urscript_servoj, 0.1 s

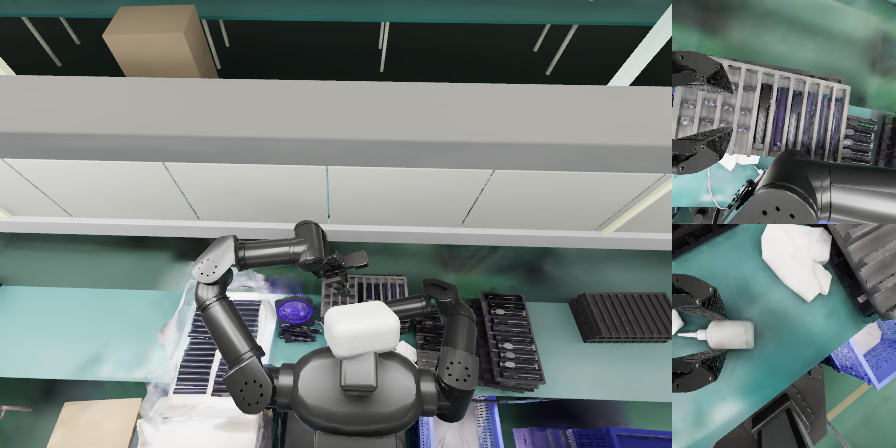R joints -69 -22 113 -105 41 -51 72, 158 -91 14, -13 -20 -97, -82 57 0, 35. L joints -112 37 -97 -118 102 68 -2, 357 18 298, 4 -34 -94, -99 -14 0, 38. Camera -89 41 1417, 54 2 -84, 3 -100 0
servoj([-1.1978, -0.3826, 1.9800, -1.8321, 0.7135, -0.8864, 1.2608]) # right
rq_move(158) # right
servoj([-1.9540, 0.6500, -1.6935, -2.0567, 1.7768, 1.1817, -0.0413]) # left
rq_move(151) # left

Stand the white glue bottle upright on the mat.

servoj([-1.1844, -0.5307, 1.9483, -1.9882, 0.8209, -0.8144, 1.2406]) # right
rq_move(195) # right
rq_move(147) # left
